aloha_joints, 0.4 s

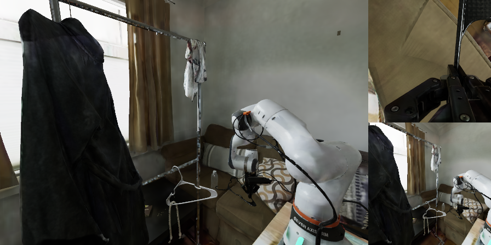R joints -15 59 -20 -112 48 157 -38, 395 -338 141, -7 5 -100, 58 81 0, 6. Camera -88 610 867, 79 -59 -18, -60 -80 -1
[-0.258, 1.027, -0.344, -1.955, 0.844, 2.733, -0.658, 0.07]

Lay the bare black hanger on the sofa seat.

[-0.441, 1.336, -0.202, -1.623, 0.915, 2.899, -0.789, 0.00]
